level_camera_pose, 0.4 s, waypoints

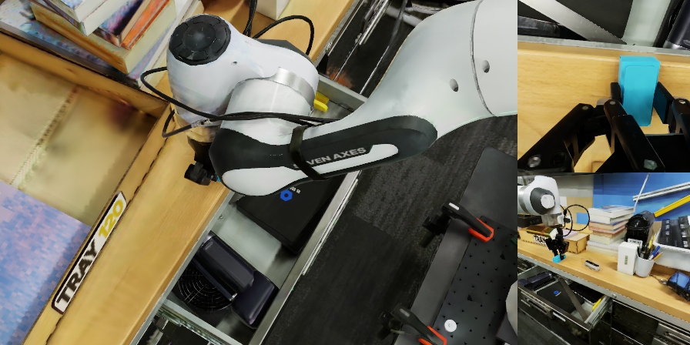R -68 937 413, 0 100 0, -42 0 -91, 32. Camera 1300, 0 92 39, 100 0 0
R483734353500600500458500409032

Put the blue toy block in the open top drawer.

R484725352499600500456500410000
